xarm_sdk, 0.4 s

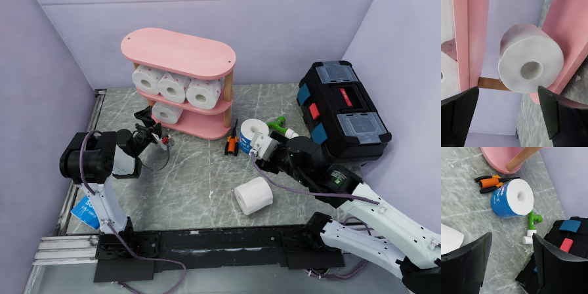R 233 -157 226, 77 44 -45, 63 -49 61, 55. L 457 239 122, 84 -54 -1, -16 -22 -96, 83. Camera -155 12 860, 53 -3 -85, -4 -100 1
right.set_servo_cartesian([233.3, -156.7, 226.3, 126.8, -40.8, 93.5])
right.set_gripper_position(537)
left.set_servo_cartesian([457.2, 238.6, 122.5, -90.9, -15.5, -122.4])
left.set_gripper_position(816)

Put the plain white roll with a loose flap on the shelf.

right.set_servo_cartesian([233.2, -156.7, 226.0, 126.9, -40.8, 93.5])
right.set_gripper_position(536)
left.set_servo_cartesian([450.2, 241.2, 122.6, -91.5, -15.8, -122.3])
left.set_gripper_position(826)
